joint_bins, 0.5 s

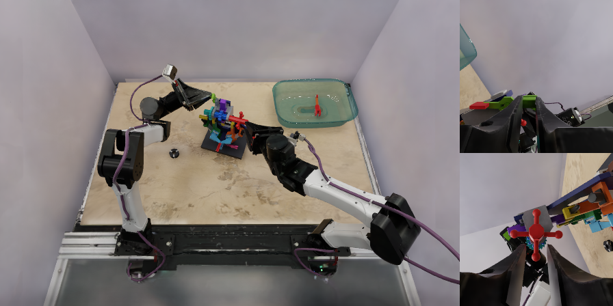R joints 45 70 43 11 29 106, 331 -53 249, 94 24 -26, -29 8 -95, 28. L joints -8 115 67 80 55 -98, 433 85 296, 37 -88 30, -40 14 91, 16. Camera -155 12 954, 48 0 -87, 0 -100 0

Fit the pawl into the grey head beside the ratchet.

128 128 128 128 128 128 81 129 124 116 136 129 127 41
